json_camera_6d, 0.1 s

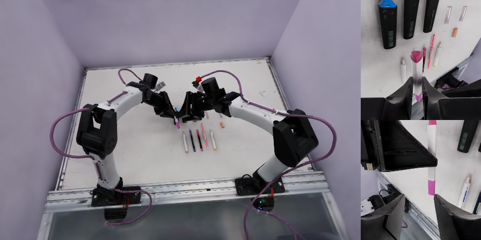R 9 -16 851, -75 13 65, 66 23 72, 45. L -30 -26 914, 63 27 73, 75 -48 -46, 12. Camera 889, -2 -48 -87
{"right": {"position": [0.009, -0.016, 0.851], "rotation": [0.057, -0.965, 0.256, 0.660, 0.229, 0.716], "gripper": 0.045}, "left": {"position": [-0.030, -0.026, 0.914], "rotation": [-0.228, -0.836, 0.499, 0.745, -0.480, -0.463], "gripper": 0.012}}

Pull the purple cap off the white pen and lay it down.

{"right": {"position": [0.007, -0.001, 0.869], "rotation": [0.067, -0.960, 0.272, 0.684, 0.243, 0.688], "gripper": 0.046}, "left": {"position": [-0.029, -0.033, 0.908], "rotation": [-0.210, -0.846, 0.490, 0.722, -0.472, -0.506], "gripper": 0.000}}
